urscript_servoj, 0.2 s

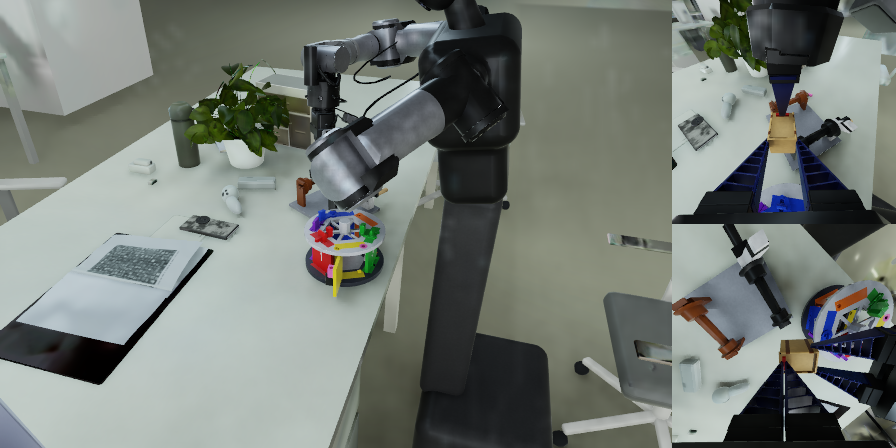R joints -77 -45 60 -99 -83 84 126, 362 -49 205, -8 13 -99, -54 83 16, 4. L joints -53 66 -85 -130 -20 29 9, 336 -5 195, 50 -74 -45, -83 -55 -1, 40. Camera -52 1177 834, 25 -80 -54, -96 -29 0
servoj([-1.3402, -0.7911, 1.0543, -1.7302, -1.4544, 1.4676, 2.2018]) # right
rq_move(245) # right
servoj([-0.9258, 1.1435, -1.4805, -2.2639, -0.3457, 0.5126, 0.1525]) # left
rq_move(157) # left

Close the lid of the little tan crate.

servoj([-1.3429, -0.7820, 1.0558, -1.7342, -1.4529, 1.4678, 2.2099]) # right
rq_move(255) # right
rq_move(193) # left
